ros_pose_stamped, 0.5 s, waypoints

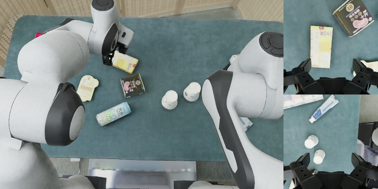R 329 -257 327, 0 1 -100, -100 1 0, 85. L 561 134 133, -1 -1 -100, -95 32 0, 85. Camera 51 -1 1100, 33 1 -94, 5 -100 1
right_pose: {position: {x: 0.3291, y: -0.2570, z: 0.3269}, orientation: {x: -0.704, y: 0.710, z: 0.003, w: 0.006}}
right_gripper: {position: 0.0849}
left_pose: {position: {x: 0.5613, y: 0.1339, z: 0.1330}, orientation: {x: 0.584, y: -0.812, z: 0.003, w: 0.006}}
left_gripper: {position: 0.0849}

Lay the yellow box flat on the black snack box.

left_pose: {position: {x: 0.5970, y: 0.1183, z: 0.0826}, orientation: {x: 0.556, y: -0.831, z: 0.000, w: 0.003}}
